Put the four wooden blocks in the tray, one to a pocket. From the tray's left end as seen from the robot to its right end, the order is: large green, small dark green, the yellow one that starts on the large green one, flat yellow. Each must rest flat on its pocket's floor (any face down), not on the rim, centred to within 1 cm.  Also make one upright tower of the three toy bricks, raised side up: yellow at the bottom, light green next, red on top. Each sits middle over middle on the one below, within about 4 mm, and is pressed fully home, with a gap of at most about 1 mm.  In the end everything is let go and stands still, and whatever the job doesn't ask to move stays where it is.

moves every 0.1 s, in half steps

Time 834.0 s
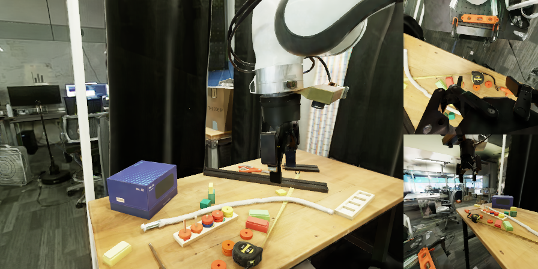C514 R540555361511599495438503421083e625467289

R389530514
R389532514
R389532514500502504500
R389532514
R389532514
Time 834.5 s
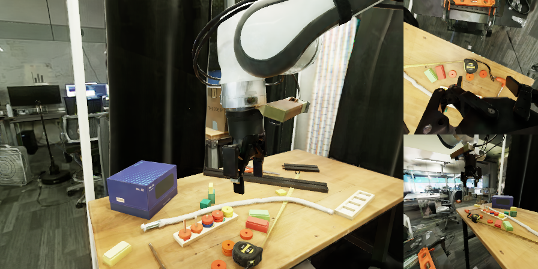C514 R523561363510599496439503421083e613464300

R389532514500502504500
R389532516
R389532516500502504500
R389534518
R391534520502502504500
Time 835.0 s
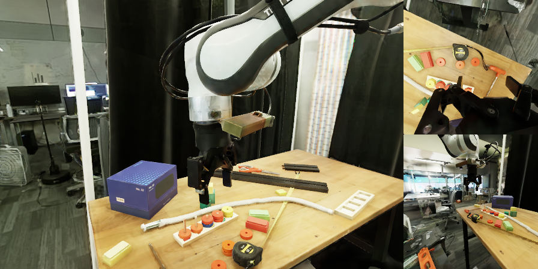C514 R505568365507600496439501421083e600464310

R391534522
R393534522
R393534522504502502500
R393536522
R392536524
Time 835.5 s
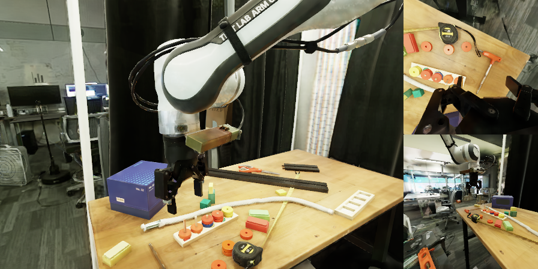C514 R488575367506600496439500420083e587468320

R392536524504500502500
R390538524
R390538524506502504500
R390538524506502504500
R391540522506502502500
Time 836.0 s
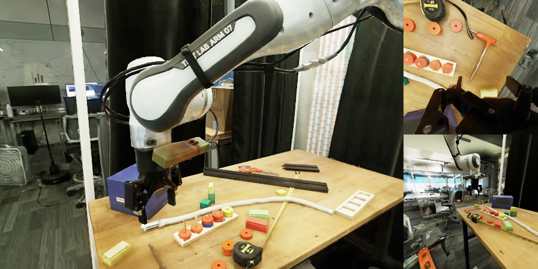C514 R471582370504600497440500420083e574475329

R391540522504502502500
R391540522
R392542524504502502500
R394542526
R402540525504502502500
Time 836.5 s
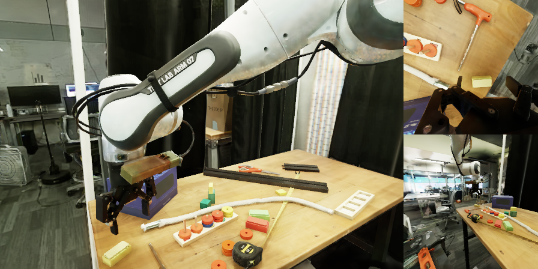C514 R454590372501600497441498419083e561485335

R425530522
R439528519
R451524517
R459520516506502498500
R465518514506502496500
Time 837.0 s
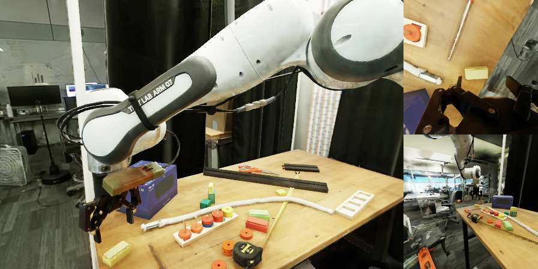C514 R444596374499600497441497419083e553494338

R471514514506502496500
R475510513506502496500
R479508513504502496500
R481508513504502496500
R483508511504502496500
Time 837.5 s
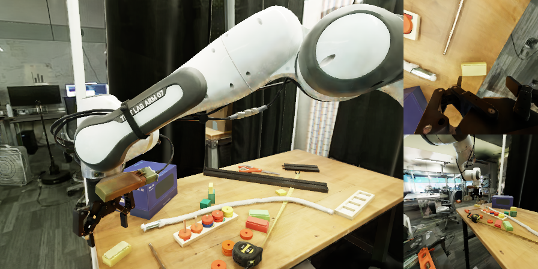C514 R439599374499600497441497419083e550499339

R485506511504502496500
R489504509506502496500
R493500510506502496500
R498496508506502496500
R500494508504502496500
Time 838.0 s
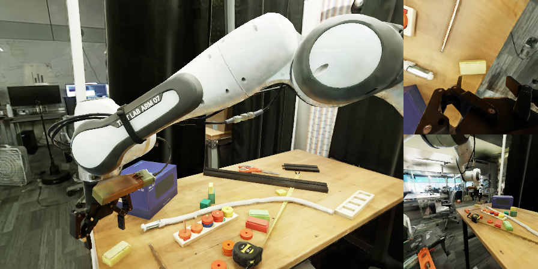C514 R438601375499600498442497419083e549501339

R502494508504504496500
R502494508504504496500
R502496506504502496500
R500498504
hold
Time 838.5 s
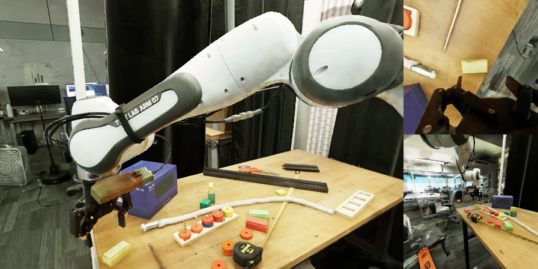C514 R438600376500600500441500419083e548501339

hold
hold
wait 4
R520518503500494500500
R537538510500490500500
R538556508500490502500
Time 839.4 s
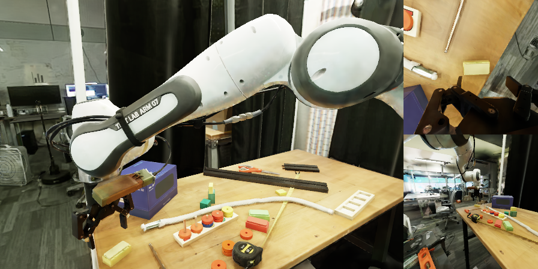C514 R439601376502600500441501419083e548501339

R530564508500490504500
R518560503500492504500
R510554499500492504500
R504540498500492506500
R502528500500494506500
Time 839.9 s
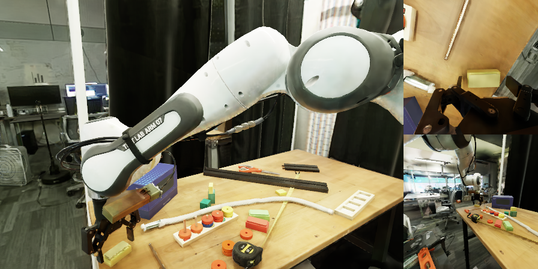C514 R442612377503600500442501418083e547503341

R502516500500494506489
R502506502502494506489
R502502502502494506491
R502502500500494506500
R504502500500494504500
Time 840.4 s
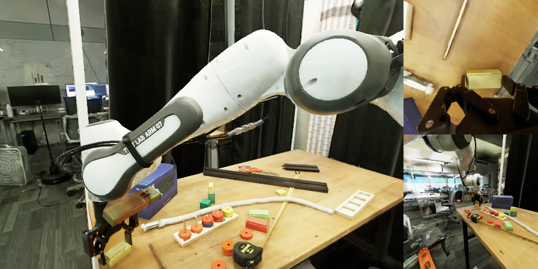C514 R442614377502600500443501418072e547504341

R506502500500494504500
R506498498
R506496498
R506492496
R504490496
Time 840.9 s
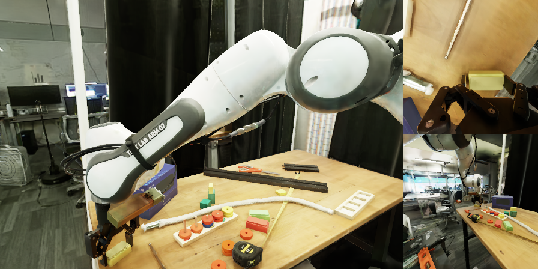C514 R442615378500600500445500417072e548503341

R502492494498502500460
R500496496498502500460
R500500496498502500460
R498502496498502500460
R498502496498502500460
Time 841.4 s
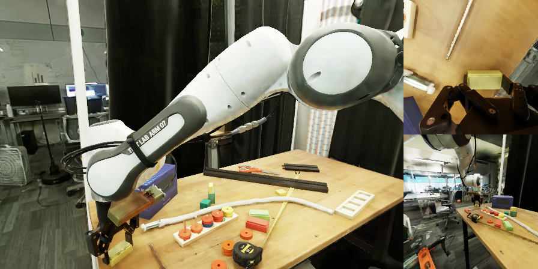C514 R443613378500600501445501416065e548502341

R498502496498502500460
R498502496
R498502498
R498502498
hold
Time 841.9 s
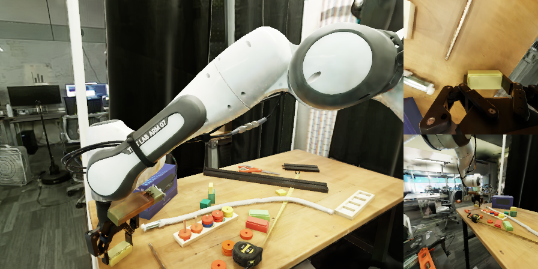C514 R443613377500600500445500417065e549502341

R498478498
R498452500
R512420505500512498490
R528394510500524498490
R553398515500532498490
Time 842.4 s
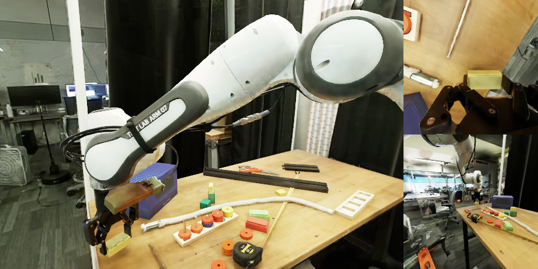C514 R443604377499600499440498420065e551498340

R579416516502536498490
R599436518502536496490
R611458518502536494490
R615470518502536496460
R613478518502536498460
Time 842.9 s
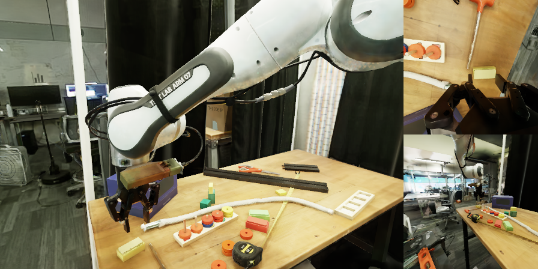C514 R458594381501600498424499434044e561486337

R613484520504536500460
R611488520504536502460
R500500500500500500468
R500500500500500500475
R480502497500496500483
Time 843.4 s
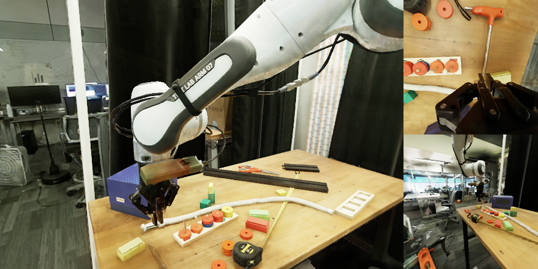C514 R469593383501600498418500443008e568480335

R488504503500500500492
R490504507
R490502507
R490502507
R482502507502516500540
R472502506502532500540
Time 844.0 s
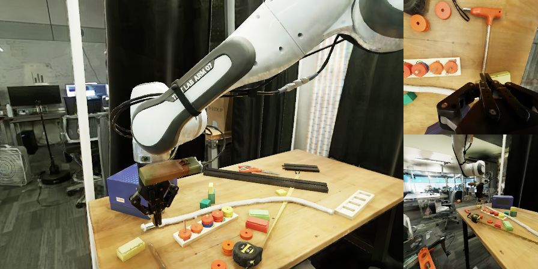C514 R469594382501600498417500444003e567480335

R464502506502544500540
R456502504502550500540
R454504503502554500539
R456504504502556498531
R456506504500556498523
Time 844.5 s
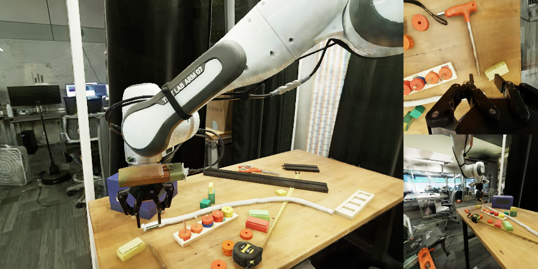C514 R463594381500600498403499474048e564483334

R458506504500556498514
R460506504500556498506
R460506504500556496500
R462508502500556496500
R462510502502556496500
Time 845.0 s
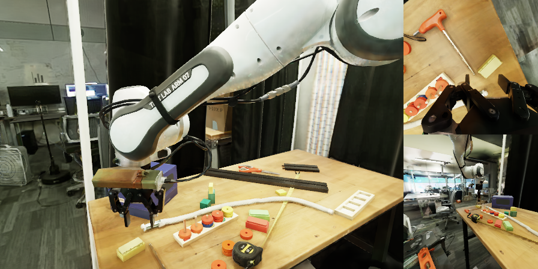C514 R457595381499600498400499509058e559486334

R462512502502556496500
R464514502502556496500
R466518502500556498500
R468520502500556498500
R472522502500554498500
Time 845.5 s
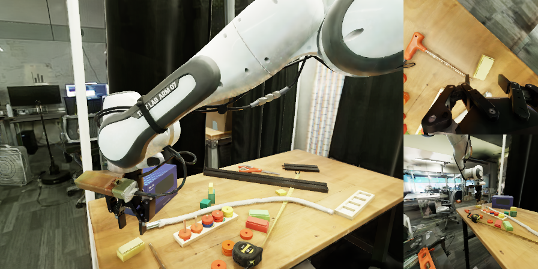C514 R452598380499600498409499542058e555490333

R476522505502548496500
R478520505502542496500
R482518503502538498500
R486518503502538498500
R488518503502538498500
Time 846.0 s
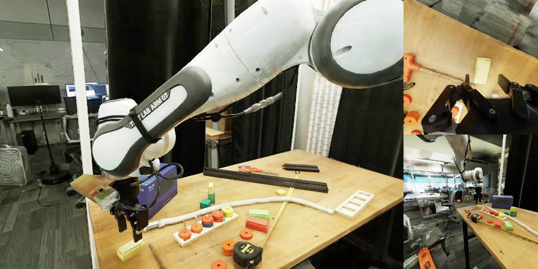C514 R451602380499600499423500564058e552493332

R488512505502528498500
R486508503502518500500
R488504505502510500500
R488500505
R488500505
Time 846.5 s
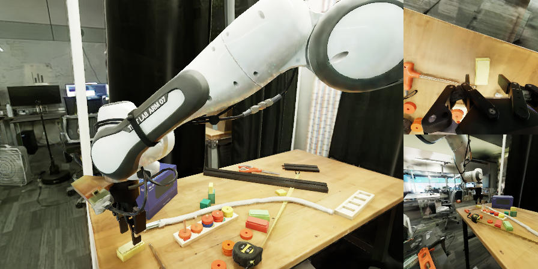C514 R451603380500600499429500570058e551493332

R488500503
R490502501
R494502500
hold
hold
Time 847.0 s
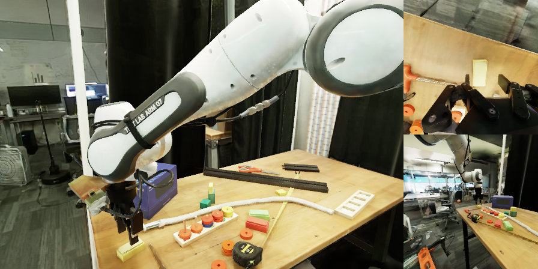C514 R449604381499600500430499571058e550495331

hold
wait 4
R506520496498498500500
R510540495
R510552497
R508556498
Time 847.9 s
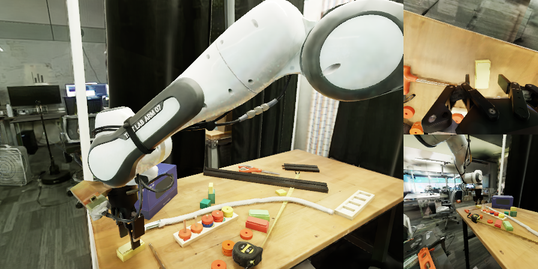C514 R450606380501600499430501572058e549496332

R504546500
R500534502500496504500
R500518502502496506485
R498510502502496506485
R498504502502496506488
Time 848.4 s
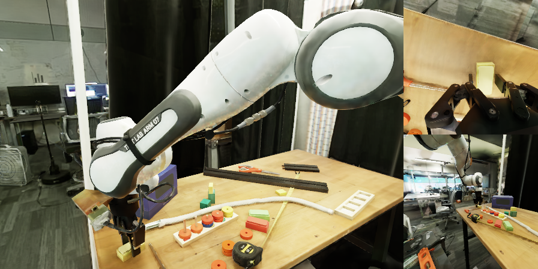C514 R450612380502600499430502572046e547498332

R500504500500496506500
R500504500500496506500
R500504500500496506500
R502504500500496504500
R504502498
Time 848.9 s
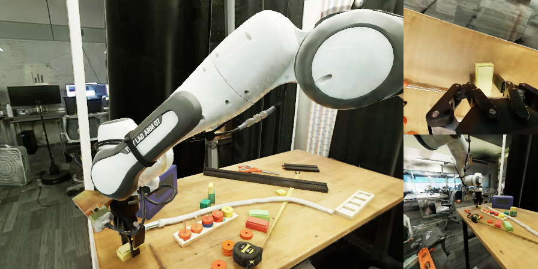C514 R450613381500600500430500571043e547498332

R504498498
R502496496
R502494496
R502492496500498500460
R502494496500500500460
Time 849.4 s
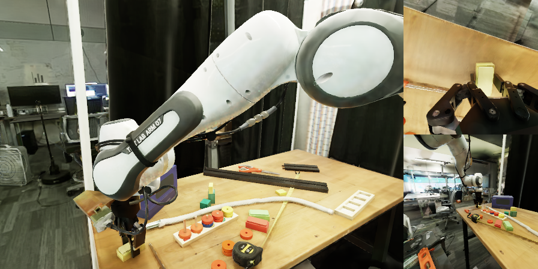C514 R450613380499600499429500570036e548498333

R502496498500500500460
R502498500500500500468
R502502500500500500468
R500502502500500500468
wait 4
R498476500
R498450500
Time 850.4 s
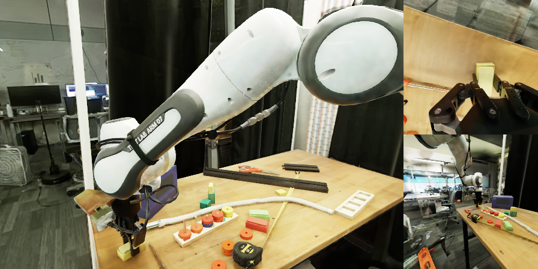C514 R450612380499600499429500570032e549496332

R514418503500488500490
R530396504500478498490
R562404507500472496490
R586420509500470494490
R604440510500468492490
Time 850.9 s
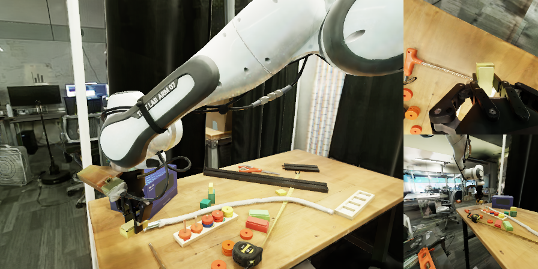C514 R453598382496600499421497561032e555489331

R588466505500478492490
R592478505500478492490
R596486507502474492490
R604486512502470494490
R581488513504478496490
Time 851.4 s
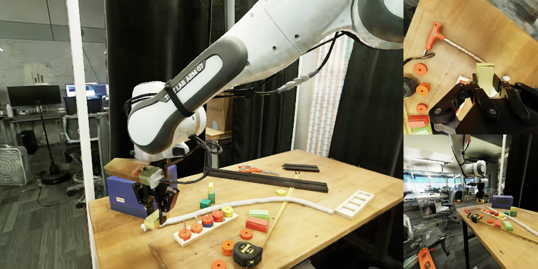C514 R470593384499600497412500547032e566480330

R583488515504478498490
R587492515506476498490
R597494517506472498490
R577494514506478498490
R581492515504476498490
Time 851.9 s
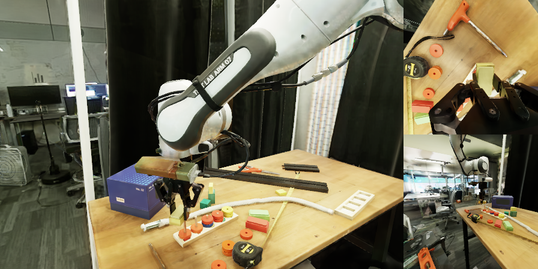C514 R484592387499600497406500534032e574474329

R583492517504474498490
R595492521506470498490
R575492518506478498490
R579492520506478498490
R583490521506476500490
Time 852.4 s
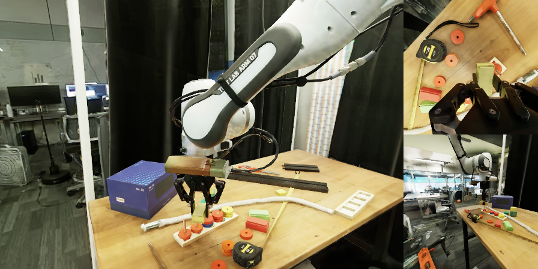C514 R498592389499600497402500519032e582470327

R593492525506472500490
R575492522504478498490
R579490522504478498490
R581490523504476498490
R591490525506472500490
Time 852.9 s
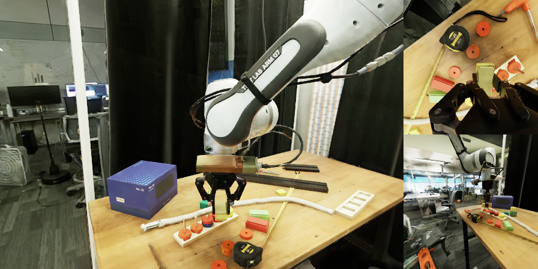C514 R513593391500600497400500504032e590467324

R573490524506478500490
R577490524506478500490
R581488525506474498490
R591490527506472498490
R573488524506478498490
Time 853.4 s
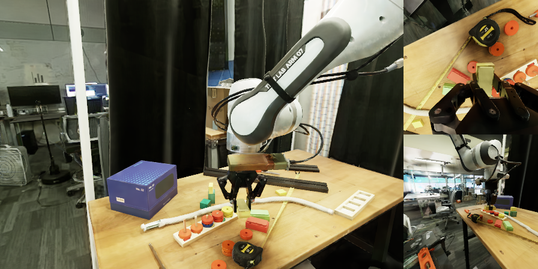C514 R527593394500600497401499489032e597465321

R575488524504478498490
R579488526504474498490
R591488529506472498490
R573488528506478498490
R577488526506478500490
